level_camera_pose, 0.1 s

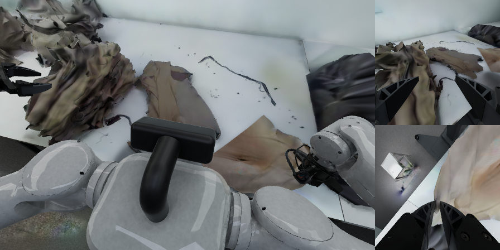R 405 585 192, 21 98 -5, -44 14 89, 10. L -478 389 454, 55 56 62, 74 1 -67, 90. Camera 718, 0 82 57, 100 0 0
R601646298521598495456514589010 L381597364555556562574501433090

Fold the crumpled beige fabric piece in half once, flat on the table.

R595639306529596495451519585000
